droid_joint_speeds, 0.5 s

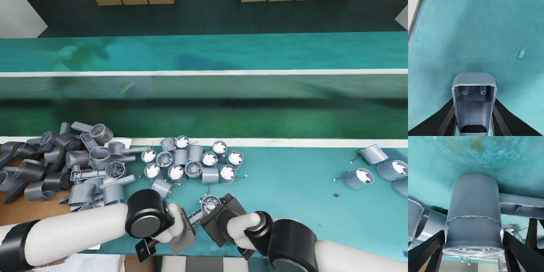R joints -45 58 -85 -127 -115 -29 -30, 304 -37 75, 38 36 -85, -68 73 0, 60. L joints -41 42 -77 -116 -106 -65 -34, 257 57 22, 5 -6 -100, 84 54 1, 32. Camera 259 -25 581, 50 4 -87, 2 -100 -3

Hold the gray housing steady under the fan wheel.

[-0.01, 0.00, 0.00, 0.00, 0.00, 0.00, 0.00, 0.50, 0.00, 0.00, 0.00, 0.00, 0.00, 0.00, 0.00, 0.78]
